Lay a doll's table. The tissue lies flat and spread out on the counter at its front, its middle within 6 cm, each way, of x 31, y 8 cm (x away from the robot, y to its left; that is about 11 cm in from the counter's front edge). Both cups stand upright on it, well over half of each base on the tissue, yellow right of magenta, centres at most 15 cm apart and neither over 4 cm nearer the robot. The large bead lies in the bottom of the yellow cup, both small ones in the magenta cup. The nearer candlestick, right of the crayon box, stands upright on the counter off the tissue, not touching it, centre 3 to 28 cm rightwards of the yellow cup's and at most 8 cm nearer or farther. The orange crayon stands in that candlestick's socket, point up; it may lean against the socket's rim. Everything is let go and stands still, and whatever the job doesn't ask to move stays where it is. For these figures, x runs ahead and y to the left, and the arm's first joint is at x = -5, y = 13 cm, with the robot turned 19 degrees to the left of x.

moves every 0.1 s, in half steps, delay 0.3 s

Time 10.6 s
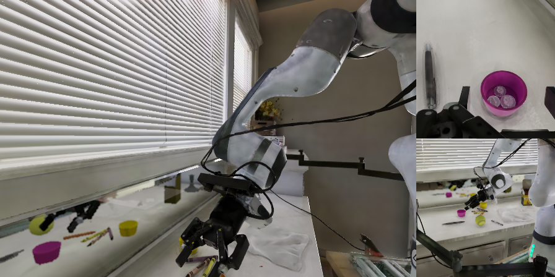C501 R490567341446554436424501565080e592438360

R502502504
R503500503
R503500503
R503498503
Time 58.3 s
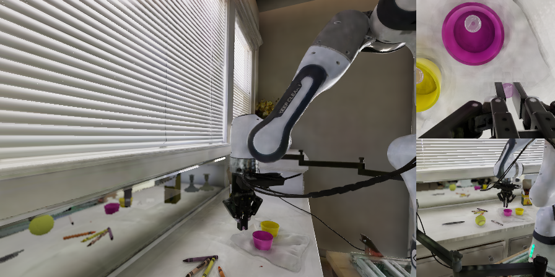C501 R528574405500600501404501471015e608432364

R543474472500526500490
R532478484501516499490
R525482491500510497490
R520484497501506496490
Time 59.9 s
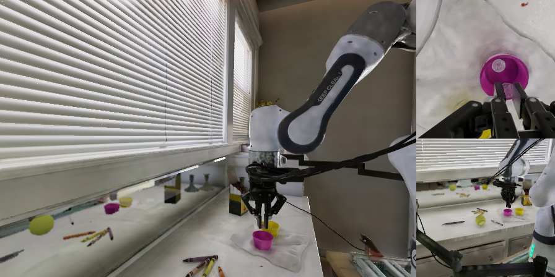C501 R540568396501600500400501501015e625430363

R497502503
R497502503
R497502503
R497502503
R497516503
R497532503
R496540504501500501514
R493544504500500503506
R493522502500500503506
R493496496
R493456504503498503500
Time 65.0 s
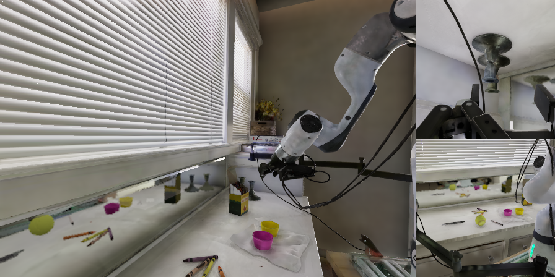C501 R566547477486563576404509474061e626431367

R457558619507510487500
R460550597505510489500
R467542582505508489500
R473534560505506491500
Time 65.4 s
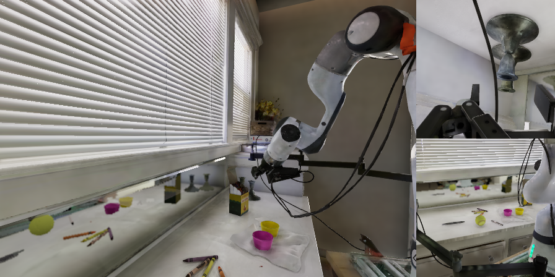C501 R564552497493561579404518478061e610435380

R481526546504506493500
R488522530504504496500
R491518519503504497500
R495516511
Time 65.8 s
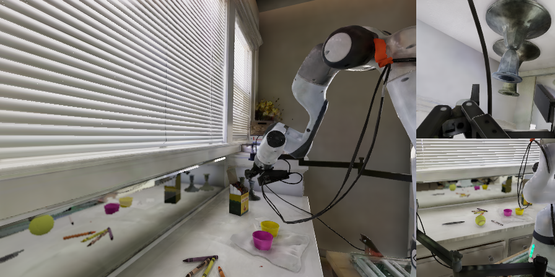C501 R560556507498559581404522481061e601441387

R496516507
R497516506
R499516504
R497516503
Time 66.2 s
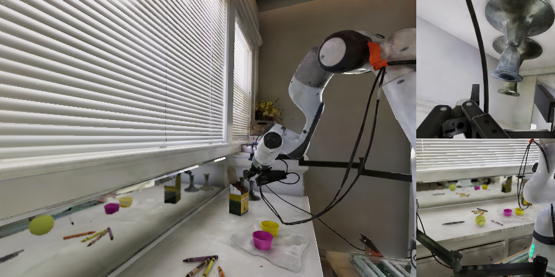C501 R559556510499559581405524481061e599443389

R496512502
R494506500
R494502500
hold
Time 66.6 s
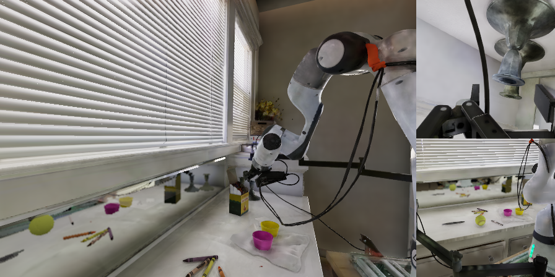C501 R559558510500558581405524483061e598443389

hold
hold
hold
hold
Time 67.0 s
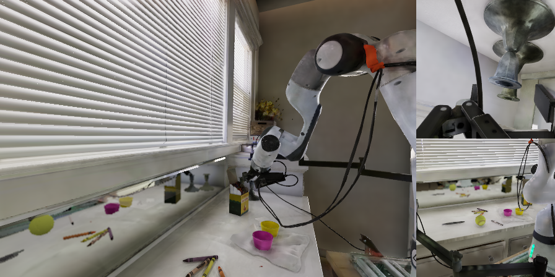C501 R558558511500558581405525483061e597444390

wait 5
R502506510
R502514518
R501522528
R498530537
R495532534
R492530531497496500500
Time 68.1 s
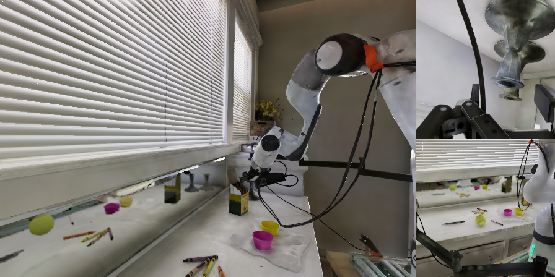C501 R559558511501558581404524484061e597444390

R491526524
R491520519497494500500
R489516512497494500500
R490512507497494500500
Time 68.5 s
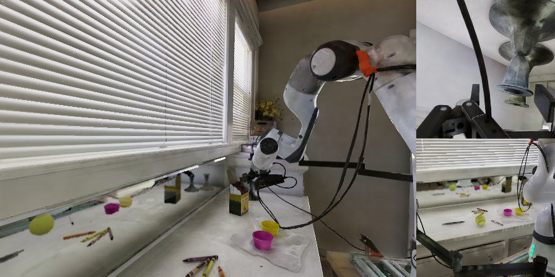C501 R560561515502558582404524486061e596447393

R490512505497494500500
R490510502497494500500
R492510500496494499500
R493510502497494500500
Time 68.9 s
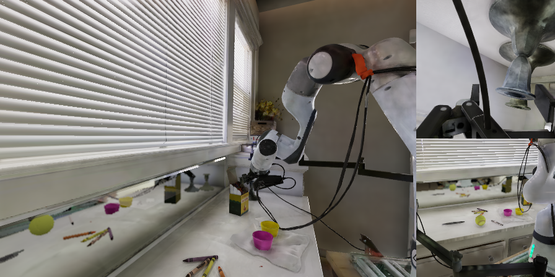C501 R560562517503557582404524486061e595448395

R497506503497496500460
R500504503499498499460
R501500501500500500460
R500498500500500500460
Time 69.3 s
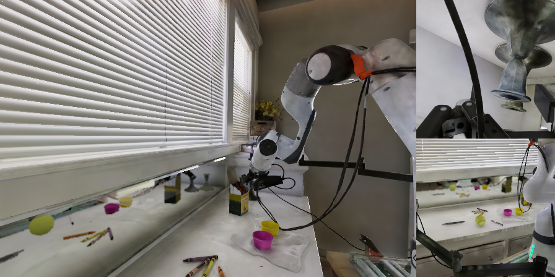C501 R558563517501559581404524484059e594449395

R501498499500500500460
R501498499500500500461
R501498499500500500461
R501498499500500500461
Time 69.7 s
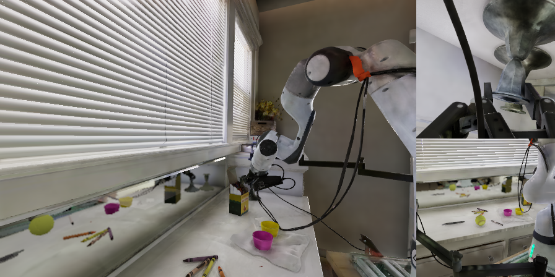C501 R558564518500559581404524483038e594449396

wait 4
R503486494
R505474491
R498462479501498499490
R489450465504498498490
R486454445
R487460430503500500490
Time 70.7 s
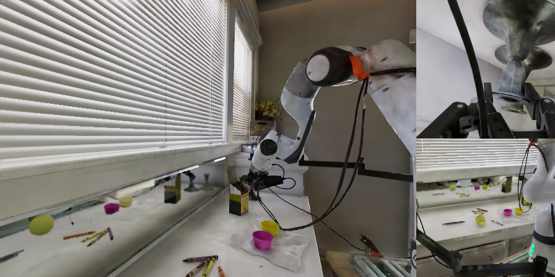C501 R559563518500559581404524483038e594449395

R494464425503504500490
R498466424504508498490
R511460422503512500490
R522454419500514500490
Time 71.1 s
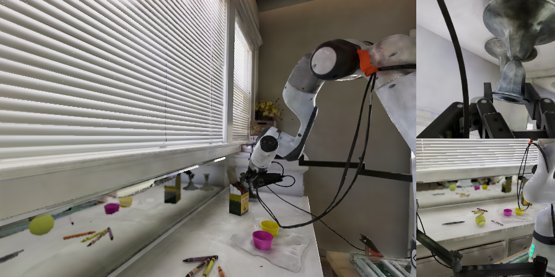C501 R555560512497559581405522480038e596446392

R540448417500516500490
R554444416499518499490
R568446402500526497490
R576450388500532494490
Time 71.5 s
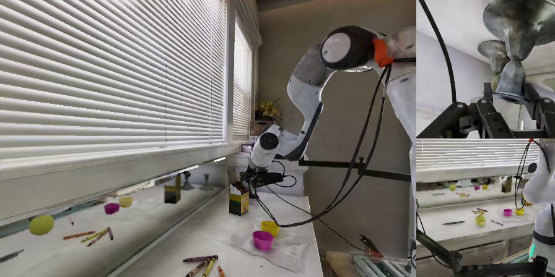C501 R553557503498560580404520483038e600441385

R580460369500538492490
R581468353500544492490
R587474335498552490490
R595478320498558490490
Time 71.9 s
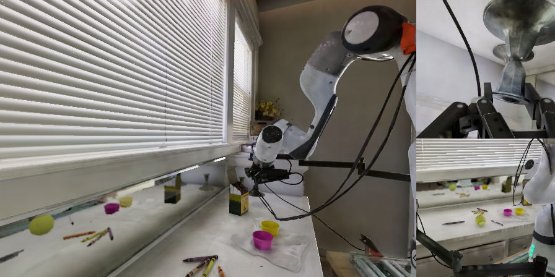C501 R560551492507560580402519494038e608435377

R597484322498558490490
R597490330498556490490
R585514363498548493490
R573538393500538494490
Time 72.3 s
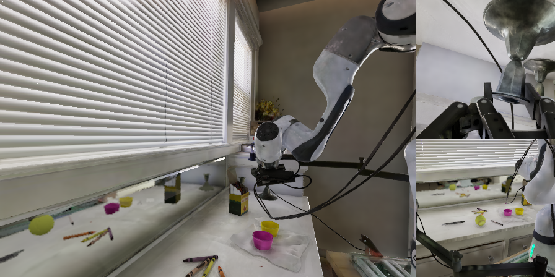C501 R568549471528560575404520519038e617431368

R555552433500526494490
R543556461498520493490
R531548479500514492490
R521544487498510493490
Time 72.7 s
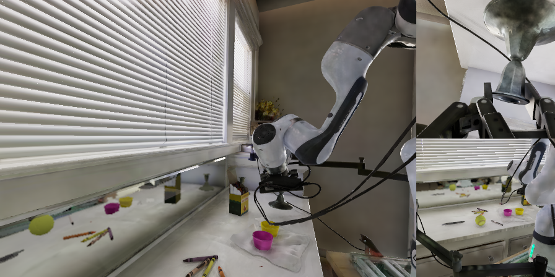C501 R577553453542560568410521538038e621430363

R514534488498508493490
R507526493498506496490
R505518494498504496490
R504516496
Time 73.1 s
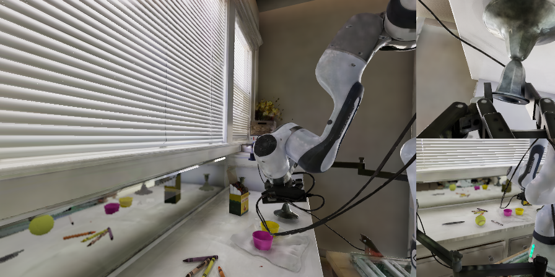C501 R580560450547559566412522543038e616431365

R507510496
R507506496
R507504496
R508504494
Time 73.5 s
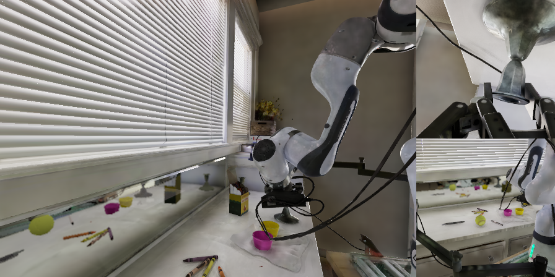C501 R580563450547560565413522543038e613431367

R508504494
R508502494
R508502494
R508502494
R510502495
R508502497
R508502497
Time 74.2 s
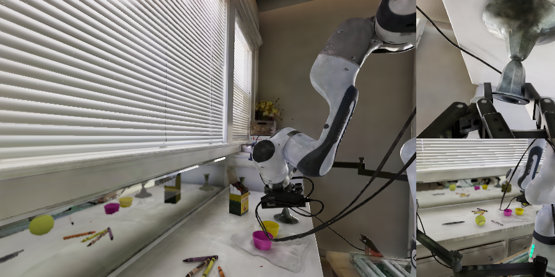C501 R580563450547559565413523543038e612432367

R507502498
R504502498
hold
hold
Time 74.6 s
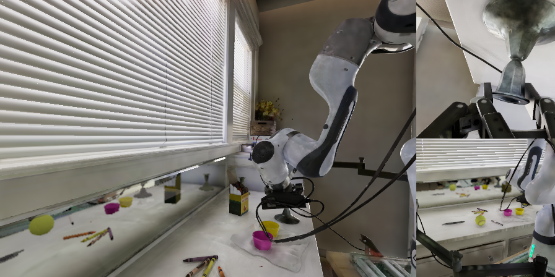C501 R581563450549559565413523544038e612432367

hold
R501502499500500500523
R501502499500500500523
R501502499500500500523
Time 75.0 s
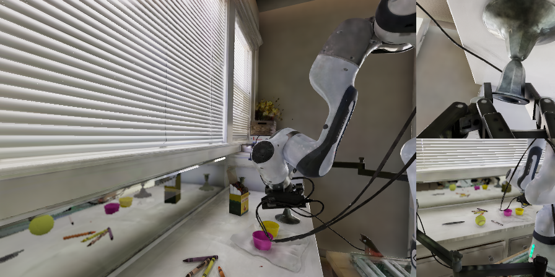C501 R581563450549559564414523545038e612432367

R497500500500498500517
R496494502501498501508
R493492502
R494492503
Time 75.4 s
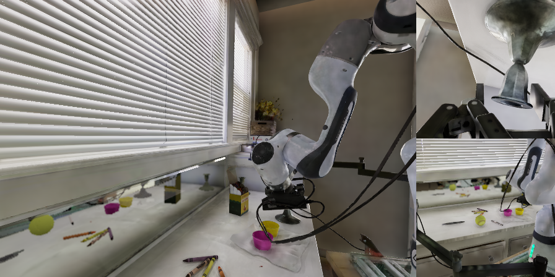C501 R582565449550559564414524545057e611432367

R494492503
R494492503
R494492503
R496494502
R499496501
R493490493
R488484486
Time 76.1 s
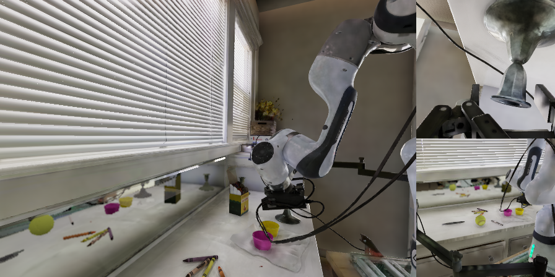C501 R581564449550559564414524545061e611432367

R472464460497498500500
R460446437492498500500
R434454401470494502493
R412466378452490507493
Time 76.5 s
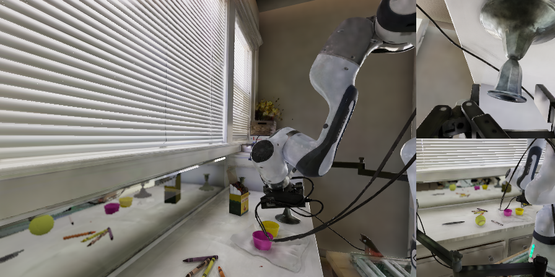C501 R579563449548559565413522544061e613431366

R397486364434486512489
R389504362423482515494
R383518362414478518490
R380526365413478519494
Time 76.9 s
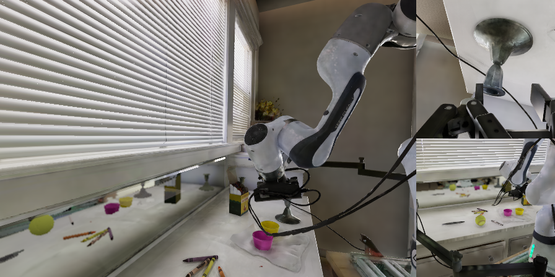C501 R568558435544570557411525538053e618430362

R380532368413478519491
R379538369414478518495
R376546372416480517493
R372554373420480515500
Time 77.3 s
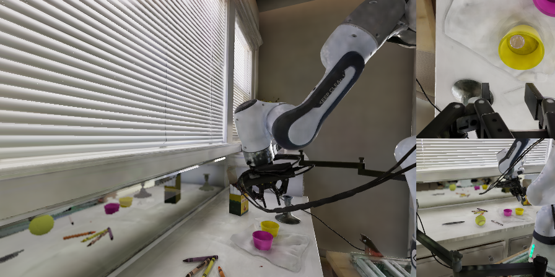C501 R551559413531592526405527517041e621430360

R371560378423480515493
R372562379424480513495
R384560387431482509494
R391556394435482507500
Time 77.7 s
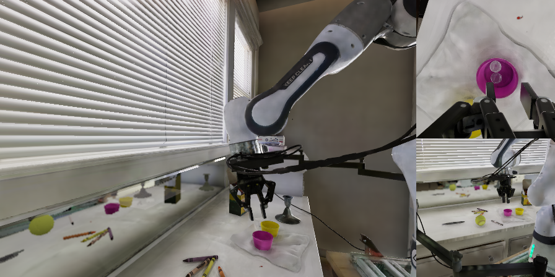C501 R534562392518597487402518497033e613431362

R407550409445484503500
R421544423453486503500
R443534446463492501500
R459526462470494499500
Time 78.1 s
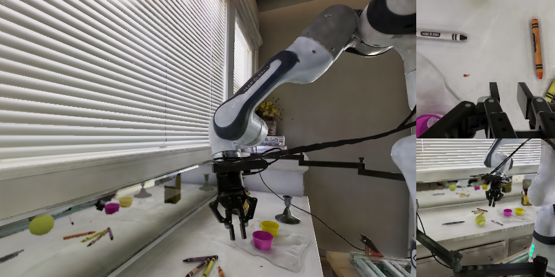C501 R518568375512589457402506484026e597436364

R478516477480498498500
R487510485487500496500
R493508487490500496500
R497506486491500495500
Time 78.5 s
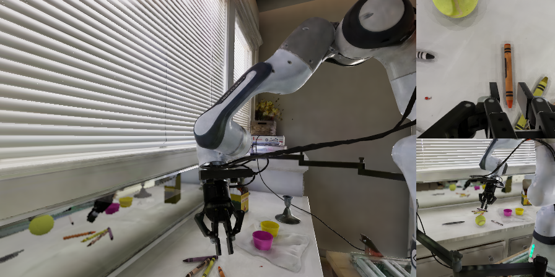C501 R509572368513582444402500478026e586441366

R498508487491500495500
R500510489491502495500
R498510493493502496500
R498510496
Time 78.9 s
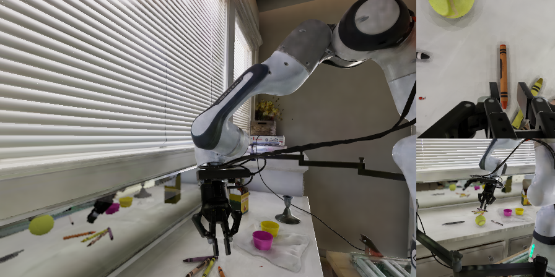C501 R508572367513581443403499477026e585442367

R499506499
hold
hold
R501496499
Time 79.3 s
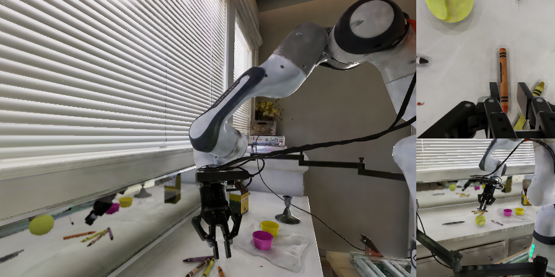C501 R508574366514579440402500478026e583444368

R501496499
R503496500
R503496500
R503496500
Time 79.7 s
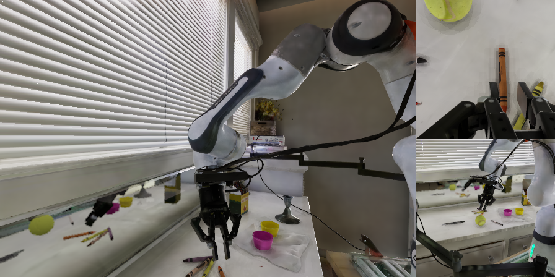C501 R508574366514579440403500478026e582444368

R503496500
R503496500
R504506493
R505516486
R507528481
R506540479
R505544483
R503548489
R500544494
R497538497
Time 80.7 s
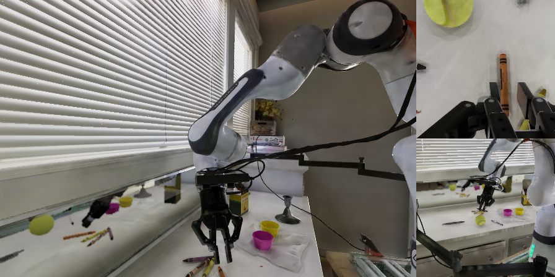C501 R509575363515578439403501478026e582444368

R496532499
R496528499
R496524499
R497522500
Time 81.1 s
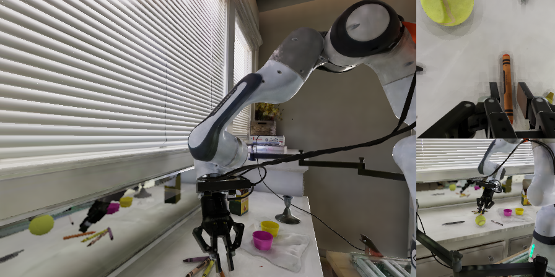C501 R509579362515577438403501478026e581445368

R496522502
R496522502
R497518500
R499514499
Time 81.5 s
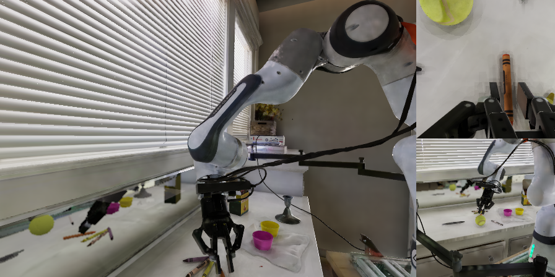C501 R509579362515577438403501478026e580446368

R500506500503500500473
R499500501500500500473
R500498503500500500477
R503498503500500500486
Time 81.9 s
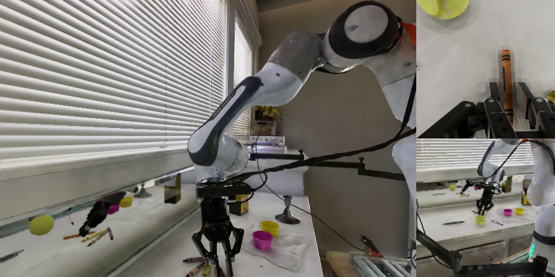C501 R509582362514579440402500478025e579446367

R501484501501500499492
R500470500501500499492
R510442512508502497492
R522414526515506495492
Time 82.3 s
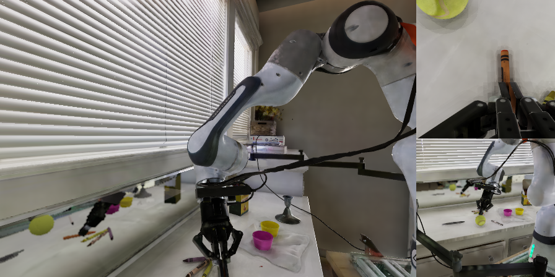C501 R509582361514579440402500478008e580446367

R557400565535514489492
R592396595550522484492
R618402617563530483492
R632408625570534484492
R638416625575536485492
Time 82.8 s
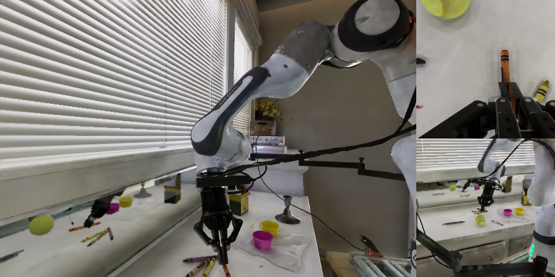C501 R510575367514584447402504481008e586442366

R638420625577538485492
R634424626577538485492
R631426632579538486492
R631428638579538486492
